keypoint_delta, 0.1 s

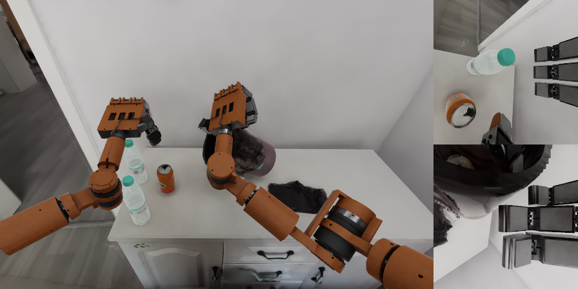R 84 438 679, 49 85 21, -77 53 -36, 0, tips -135 -58 126, -132 -87 102, -68 -78 90, -48 -102 76. L -256 466 632, 11 99 8, -77 4 63, 78, tips -133 52 135, -172 141 128, -146 169 126, -118 191 115. Base. Head -8 38. Camera 695, 0 62 79, 100 -1 0

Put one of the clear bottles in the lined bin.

R500500500500500500500500500t500500500i500500501m500500500r500500500 L479484497467491495456513496t500500500i500500500m499501500r499501500 B500500500 E500499
